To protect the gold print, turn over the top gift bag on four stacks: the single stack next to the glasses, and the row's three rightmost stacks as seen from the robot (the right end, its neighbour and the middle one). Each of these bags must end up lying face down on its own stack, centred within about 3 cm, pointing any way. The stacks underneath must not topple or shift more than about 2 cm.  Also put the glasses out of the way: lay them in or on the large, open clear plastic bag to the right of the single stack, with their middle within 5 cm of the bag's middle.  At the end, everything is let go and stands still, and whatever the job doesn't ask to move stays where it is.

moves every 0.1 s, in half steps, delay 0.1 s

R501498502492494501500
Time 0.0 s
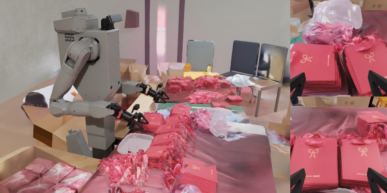C520 R499679622588534468466499406089e352672681 L543682739587537467465498406090e391671789

R503492503484488502500 L499504503
R508490510474480505493 L499504503
R512490515469476507493
R519492529464472507491
R524494532464474507495
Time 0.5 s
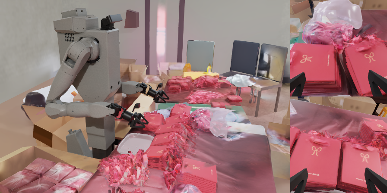C520 R501678626591533474481479404080e349671669 L543682739587537467465498406090e391671789

R530498542466474506492
R535496543466474506495
R539498548466472506492
R541502549466474506495
R542506551466474506492
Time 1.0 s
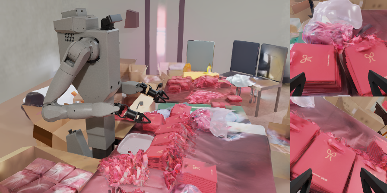C520 R507679638593533485501456410068e350670654 L543682739587537467465498406090e391671789

R544506556466474506495
R545508554465474504492
R546508549467474503495
R530502525479484501500
R530504523478486504500
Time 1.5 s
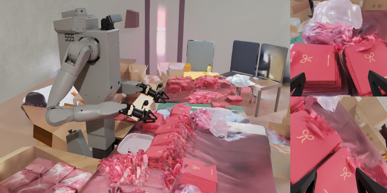C520 R517683654593536497523435428056e360671640 L543682739587537467465498406090e391671789

R532512535470482505500
R539518554466474506500
R541510536467476503500
R529502511479486501500
R524504506479486501500
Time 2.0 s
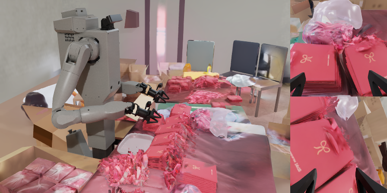C520 R524688665592540504536422449056e370671631 L543682739587537467465498406090e391671789

R520510514475484503500
R518516519479484506500
R517500500487492500500
R514500497485492501500
R509508501484488502500
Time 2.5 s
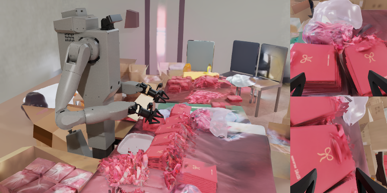C520 R526690668590542507542417463056e377670626 L543682739587537467465498406090e391671789

R508510504484488504500
R510506498484490502500
R511502496487492500500
R509506497485490501500
R507510495482488502500
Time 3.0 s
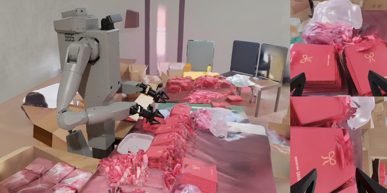C520 R528692671589545510546414476056e380669622 L543682739587537467465498406090e391671789

R504508494486490503500
R505500490492496501500
R505496490
R504498492
R502498495
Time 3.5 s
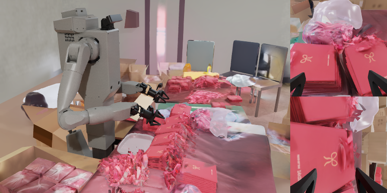C520 R528694671588547511548414482056e382668620 L543682739587537467465498406090e391671789

R502498495
R502498495
R501498496
hold
hold
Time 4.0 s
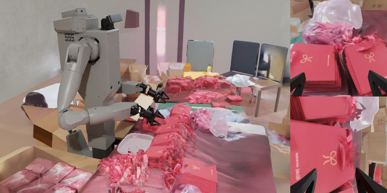C520 R528694670588547510548414484056e383668619 L543682739587537467465498406090e391671789

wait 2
R528508494500496500500
R553516487
R551522483
R536516493
R510520503
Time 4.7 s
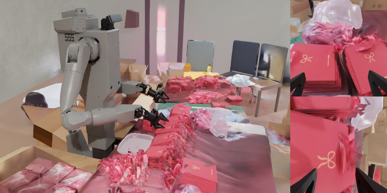C520 R536697667588547511548413486056e387668620 L543682739587537467465498406090e391671789

R495526504
R481522505
R469522507
R459526511
R455528510
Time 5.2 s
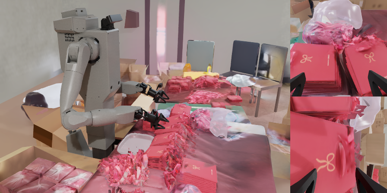C520 R534699668589545512546412485056e386669621 L543682739587537467465498406090e391671789

R460526508
R467524508
R471508508
R469496509
R454482514
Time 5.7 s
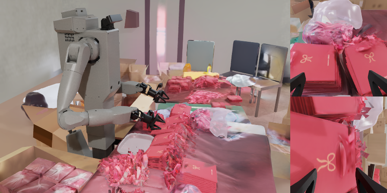C520 R528701669588546512547413485056e381668620 L543682739587537467465498406090e391671789

R445466518
R461480514
R481498505
R496508499
R497502499
